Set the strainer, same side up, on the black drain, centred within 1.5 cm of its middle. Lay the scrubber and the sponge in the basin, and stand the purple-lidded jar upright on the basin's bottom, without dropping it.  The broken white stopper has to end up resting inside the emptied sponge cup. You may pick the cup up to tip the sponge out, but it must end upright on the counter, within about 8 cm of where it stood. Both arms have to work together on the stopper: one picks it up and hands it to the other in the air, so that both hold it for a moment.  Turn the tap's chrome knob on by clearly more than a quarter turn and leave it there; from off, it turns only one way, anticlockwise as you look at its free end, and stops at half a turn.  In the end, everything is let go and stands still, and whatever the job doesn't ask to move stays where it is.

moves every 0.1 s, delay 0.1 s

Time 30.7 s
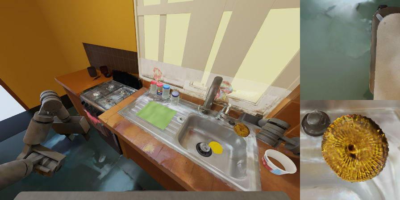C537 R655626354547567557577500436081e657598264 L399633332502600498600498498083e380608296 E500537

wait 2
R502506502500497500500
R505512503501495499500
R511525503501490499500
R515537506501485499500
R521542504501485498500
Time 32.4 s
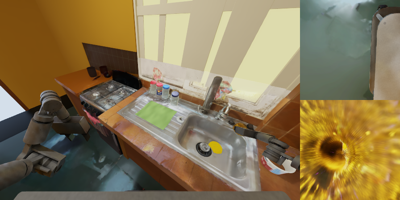C537 R667659366526563573594500466081e660601251 L399633332502600498600498498083e380608296 E500537

R500500501500500500486
R500500500500500500494
R500500500500500500494
R500500500500500500494
hold
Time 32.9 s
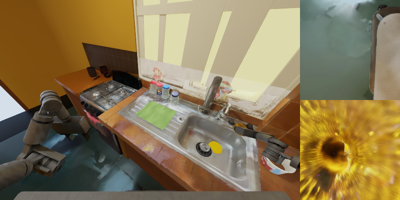C537 R667659366526563573594500466075e659601252 L399633332502600498600498498083e380608296 E500537

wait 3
R499496499500500500504
R497492498500500500490
R494484495
R490478493500500500504
R477483485496503502500
R465490478493506504490
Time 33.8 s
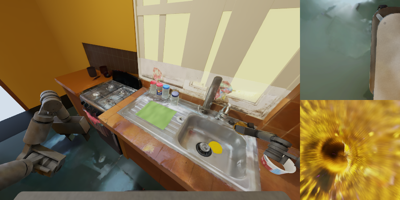C537 R661652361528566570593500464075e660600252 L399633332502600498600498498083e380608296 E500537

R457495476492507506504
R453500474491508506500
R456508474492507506490
R460516475492506506490
R465526474492507505504
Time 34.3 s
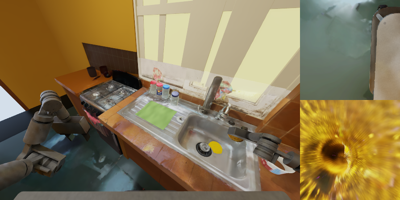C537 R641653348529578555587502451075e656604256 L399633332502600498600498498083e380608296 E500537

R468533474493506505500
R471539473492505504490
R473542474493506504504
R475542475493506504500
R476542474493505504500
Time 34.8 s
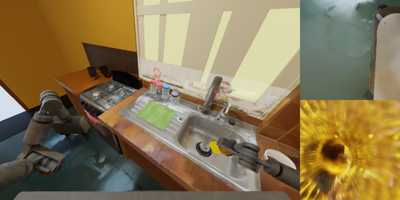C537 R624674333528588539579501439075e646615258 L399633332502600498600498498083e380608296 E500537

R482535481496503503500
R488530486497502502500
R493525490
R496521494
R497515496
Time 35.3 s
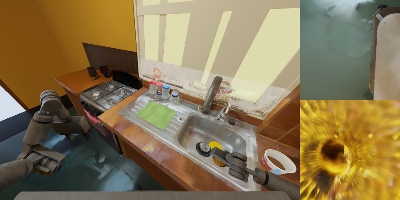C537 R618689326527590533577501436075e641620255 L399633332502600498600498498083e380608296 E500537

R498509497
R499505498500500500514
R500503499500500499508
R500504500
R500506500
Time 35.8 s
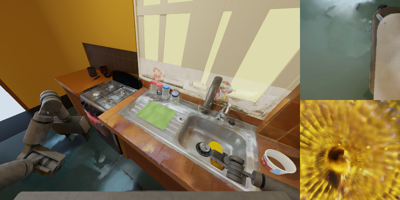C537 R617693325527590533577500436082e640622254 L399633332502600498600498498083e380608296 E500537

R500507500
R500507500
R500504500
hold
hold
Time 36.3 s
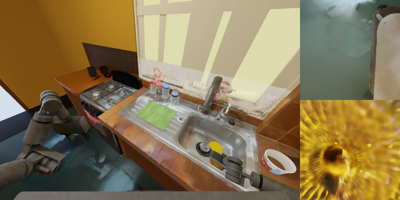C537 R617696325527590533577500436082e639622254 L399633332502600498600498498083e380608296 E500537

hold
R501497500
R501493501
R501486502
R501481502
R502479504
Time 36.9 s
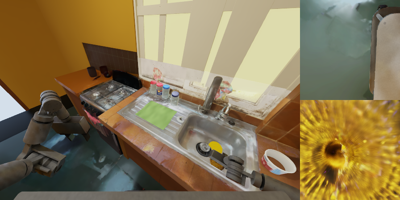C537 R617692325527591533577500436082e640621254 L399633332502600498600498498083e380608296 E500537

R502479504
R501485503
R501491502
R501496501
hold
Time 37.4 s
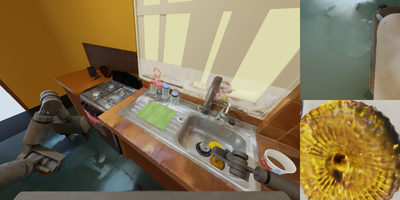C537 R618684326527591533577500436082e642619256 L399633332502600498600498498083e380608296 E500537

hold
hold
R501492502501504504500
R501484503502508507500
R504468508503515514500
R505454512504522521500
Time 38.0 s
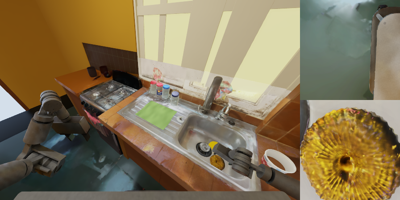C537 R618678327522592532570508429082e643618256 L399633332502600498600498498083e380608296 E500537

R508449516505525523500
R509451518505526523500
R513459523506527524500
R516467527506527525500
R520477530505528525493
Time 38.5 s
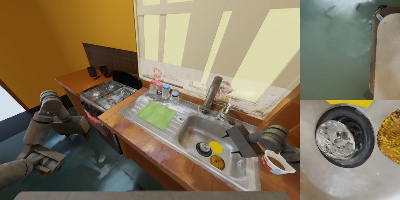C537 R625653338493593536511537408082e647615259 L399633332502600498600498498083e380608296 E500537

R522484533505528525493
R525490534505528526493
R527493536506529526495
R526495537505529526493
R526496537505528526494
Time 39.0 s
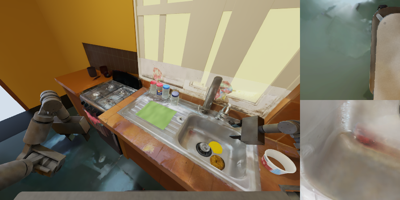C537 R639647358475579555443534425069e645616262 L399633332502600498600498498083e380608296 E500537

R525495536505527525493
R524495534505526524494
R517497524503518517500
R509499514502510511500
R504499507501505505500
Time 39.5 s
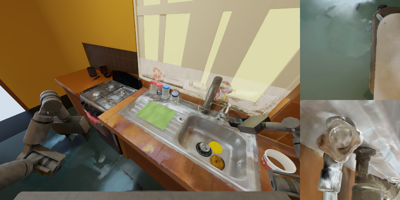C537 R650645373473565572410510458062e641617268 L399633332502600498600498498083e380608296 E500537

hold
hold
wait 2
R498502505
R497504509
R492508518
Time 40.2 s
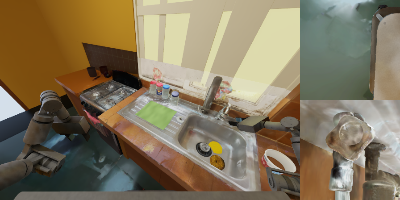C537 R650646375474564572409509459062e639616271 L399633332502600498600498498083e380608296 E500537

R489512526
R489513524
R491512520
R493510515
R494509512
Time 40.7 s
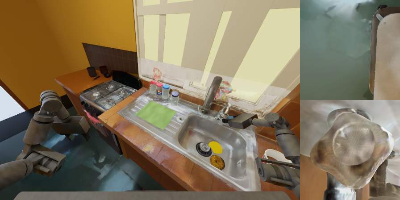C537 R645652386474564572409509459062e635614278 L399633332502600498600498498083e380608296 E500537

R497507508
R498504505
R499501502
hold
hold
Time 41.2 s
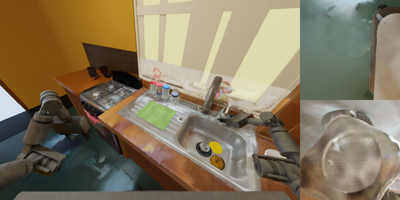C537 R644654389474564572409509459062e633612281 L399633332502600498600498498083e380608296 E500537

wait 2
R500500500500500500472
R500501500500500500472
R500501500500500500487
R500500500500500500493
R500500500500500500493
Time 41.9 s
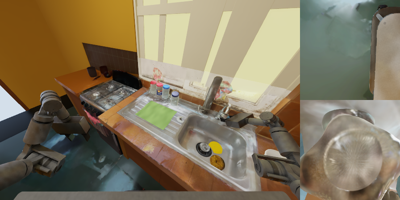C537 R644654389474564572409509459042e633614280 L399633332502600498600498498083e380608296 E500537

R500500500500500500493
R500500500504500492490
R500500500507500484490
R498502499507500483490
R499502499508500484490
R498501499508500483490
R498502499505500482490
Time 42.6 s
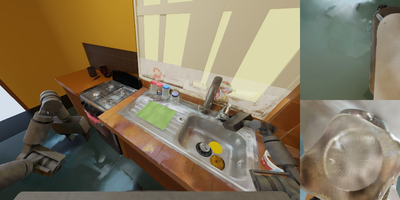C537 R644654389494558581418544463042e628623272 L399633332502600498600498498083e380608296 E500537

R498502499506499483490
R498501500510498484490
R498501500509501483490
R498502499505504483490
R497502499505499484490
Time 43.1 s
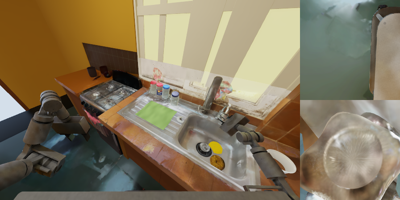C537 R644654390511546588436571471042e620630265 L399633331502600498600498498083e380608296 E500537

R497502500509494485490
R499502500509497484490
R500502499506502483490
R498502500506500483490
R497501502510496485490
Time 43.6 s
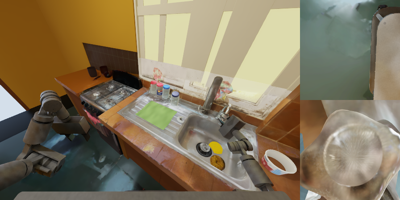C537 R644654389521528594463591482041e608635261 L399633332502600498600498498083e380608296 E500537

R499501501511500485490
R501502500507504485490
R498501501502502493504
hold
R500499500500500500490
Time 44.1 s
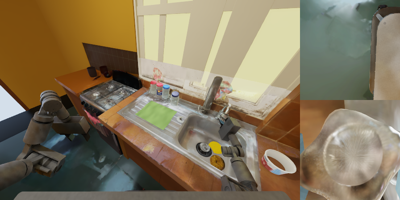C537 R644654390526511596485599493041e595636265 L399633332502600498600498498083e380608296 E500537

hold
R500500500500500499504
hold
R500500500500500500490
hold
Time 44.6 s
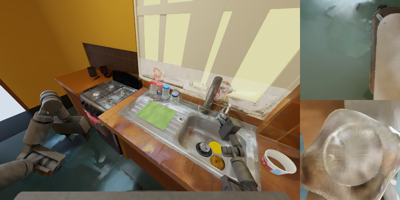C537 R644654390526511596485599493041e595636265 L399633332502600498600498498083e380608296 E500537

R500500500500500499504
R500501500500500500514
R500503500500500500506
R499502496500500502500
R497500492499500503500
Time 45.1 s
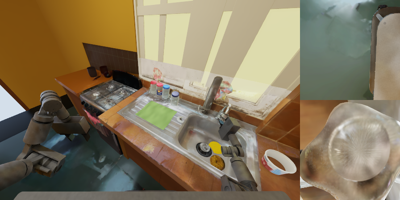C537 R644654390525510596485599493048e597636263 L399633332502600498600498498083e380608296 E500537

R496499487496501509500
R496497483494501514500
R499494488490500523504
R502492495486499532500
R504490499485499532505
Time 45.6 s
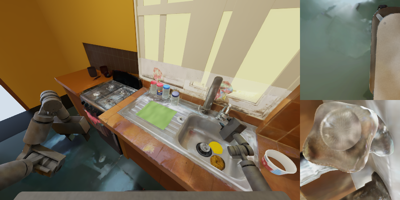C537 R642653383520532593454587480050e608636257 L399633332502600498600498498083e380608296 E500537

R506492500484500533500
R506491503485500534505
R507492505485500535500
R507496507486501533500
R506497509487501530500
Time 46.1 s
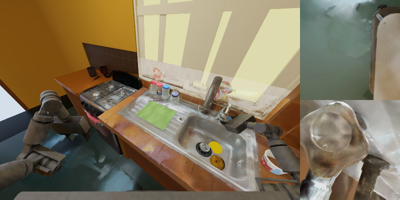C537 R644652384482563575412523459058e633620271 L399633332502600498600498498083e380608296 E500537

R502503511491501521500
R499506514496501512500
R497508509498500507500
R497504507499501504500
R498503503
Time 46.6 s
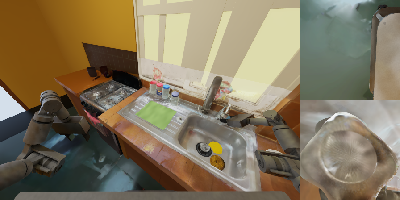C537 R644655389467565569409498459058e636608284 L399633332502600498600498498083e380608296 E500537

hold
hold
hold
R500500500500500500476
R500500500500500500476
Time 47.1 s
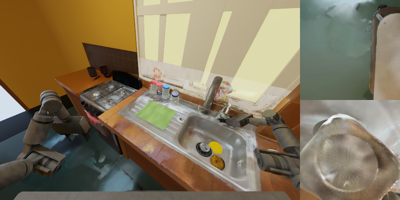C537 R644655389467565569409498459044e636608284 L399633332502600498600498498083e380608296 E500537

R500500500500500500490
R500500500500500500494
R500500500500500500494
R500500500500500500493
R500501500503500493490
R500501500507500485504
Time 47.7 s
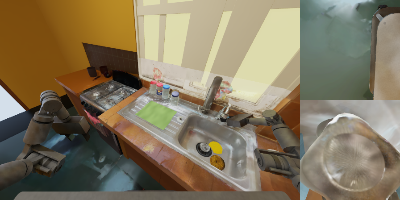C537 R644655389471565570409503459041e635610282 L399633331502600498600498498083e380608296 E500537

R498501500507499483500
R498502499506499483490
R499502499506500483490
R499501500508501484504
R498502500511500485500
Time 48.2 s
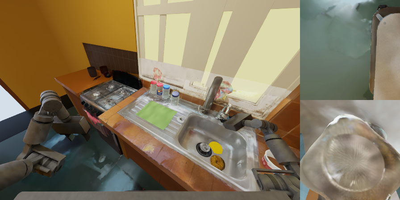C537 R645655389492560579416538463041e631620272 L399633332502600498600498498083e380608296 E500537

R497502499508499485490
R498502499505500484504
R498501501508499484500
R498502500510499484500
R499502499508501484500
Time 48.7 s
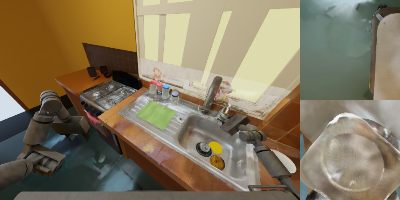C537 R645655390507547588430565470041e624628265 L399633332502600498600498498083e380608296 E500537

R498503500506502484500
R498503501506500485500
R497502500507498485500
R498502499507500484500
R499503500506502484500
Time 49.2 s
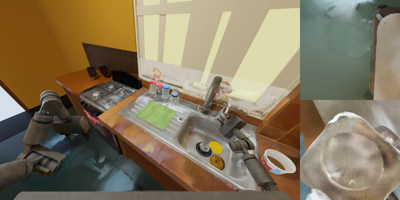C537 R645655390521527594458589483041e610634262 L399633331502600498600498498083e380608296 E500537

R498502502509501485500
R498501501506500492500
R499502500
R500500500
hold
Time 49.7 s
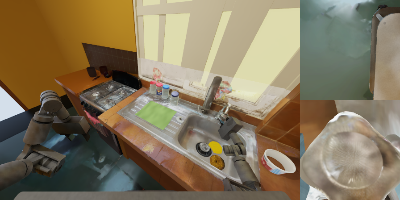C537 R645655390525516595472596491041e599636264 L399633332502600498600498498083e380608296 E500537

R500500501500500501514
R500499501500500501507
R499498494
R497499489
R494497479
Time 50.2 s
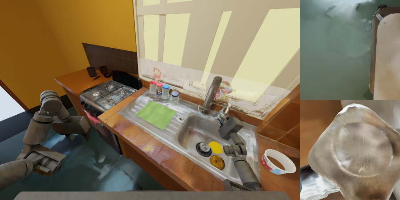C537 R645654389525516595471595492048e599636261 L399633332502600498600498498083e380608296 E500537

R491494469
R484492461500496499500
R480489455500492499500
R476487454500489498500
R473486454500488497500
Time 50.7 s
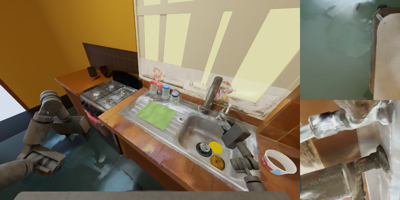C537 R636648370517515597472595490048e604640239 L399633332502600498600498498083e380608296 E500537

R466484464500488497500
R459483475500488498500
R452480488500487498491
R448478496500487497491
R448478499501487498491
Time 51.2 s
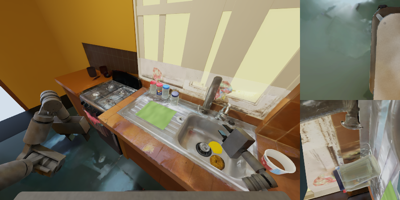C537 R612636355493514599480597485040e617636221 L399633332502600498600498498083e380608296 E500537

R450479500501488498493
R465486500500491498495
R477491500500494499500
R490496500
R497499500
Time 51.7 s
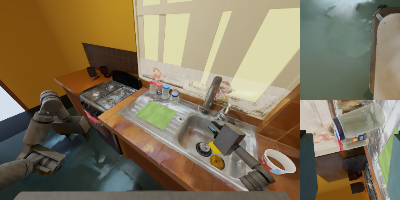C537 R595630355479514597484597483033e622634223 L399633332502600498600498498083e380608296 E500537

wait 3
B501498494
B501497488
B501495483
B501494482
B501493480
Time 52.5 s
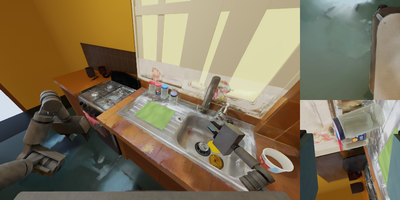C537 R596630354479514597484597483032e622634223 L400633333502600498600498497083e381608297 E500537

B501493480
B501493480
B501493480
B500493480
B500493479
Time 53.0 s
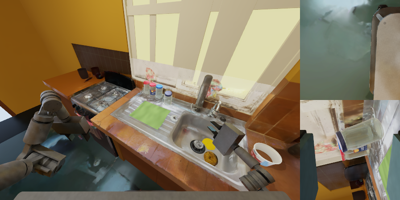C537 R599627358479514597485597483032e626632226 L403631335502600498600498497083e385605299 E500537

B500493479
B501494479
B501494479
B501494480
B501493480
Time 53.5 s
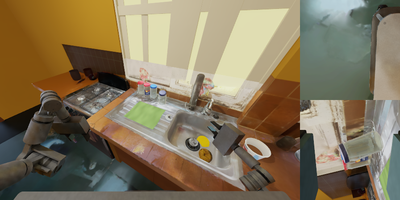C538 R597629356479514597485597483032e624633225 L401632334502600498600498497083e383607298 E500537

B501493480
B501493480
B501493480
B501493480
B501493479
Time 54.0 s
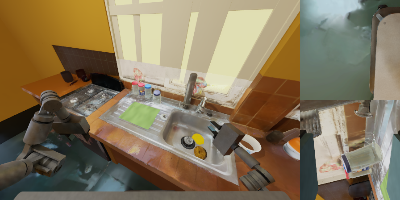C538 R599633357479514597485597483032e626637225 L403636334502600498600498497083e384611298 E500537

B501493479
B501493479
B501493480
B501493480
B501494480
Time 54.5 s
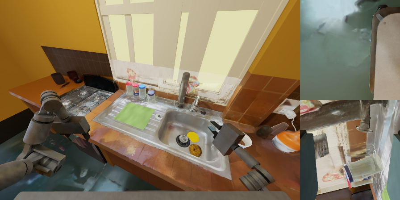C537 R596628362479514597485597483032e622633231 L400632340502600498600498497083e381606304 E500537

B501494480
B501494479
B501493479
B501493479
B501493480
